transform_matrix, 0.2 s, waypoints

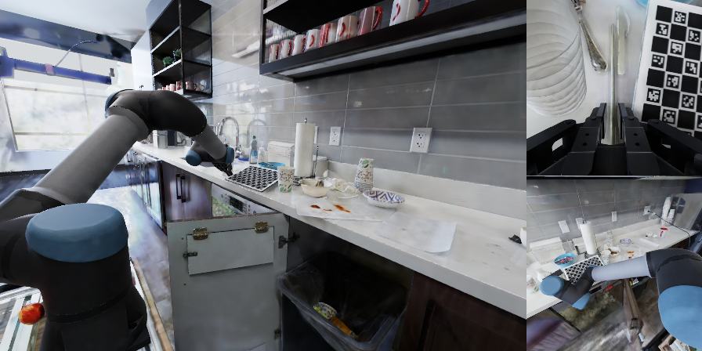R 646 635 30, 65 4 -76, 20 -97 12, 14. Camera 18 -424 294, 63 75 -22, 77 -64 3
matrix: 0.734 0.203 0.648 0.646 0.234 -0.971 0.039 0.635 0.637 0.123 -0.761 0.030; gripper: 0.014

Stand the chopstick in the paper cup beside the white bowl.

matrix: 0.734 0.203 0.648 0.646 0.234 -0.972 0.040 0.635 0.638 0.122 -0.760 0.025
